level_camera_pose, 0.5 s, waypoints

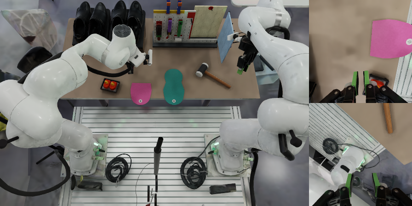R 429 934 564, -10 88 -46, 74 37 57, 36. L -123 1040 637, 1 100 10, 10 10 -99, 10. Camera 1175, 0 92 39, 100 0 0
R607734391490588454574537557036 L469760409501600510510510401010

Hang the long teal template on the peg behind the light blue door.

R589741387544580459573495569036 L425745410502599513565508425010
